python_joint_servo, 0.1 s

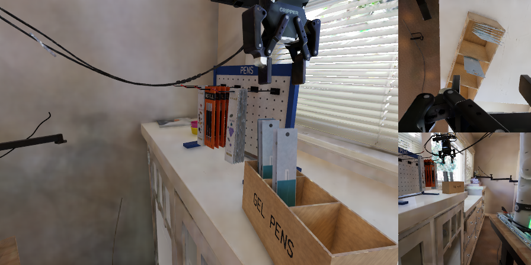R joints -30 3 4 -92 -9 96 82, 503 -294 257, -8 -12 -99, 96 -28 -4, 71. Camera 163 -463 272, 66 70 -27, 73 -68 0
arm.servo_j([-0.523, 0.061, 0.066, -1.611, -0.155, 1.670, 1.425])
arm.gripper.move(0.071)

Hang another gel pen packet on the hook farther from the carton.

arm.servo_j([-0.541, 0.040, 0.037, -1.714, -0.164, 1.755, 1.622])
arm.gripper.move(0.070)
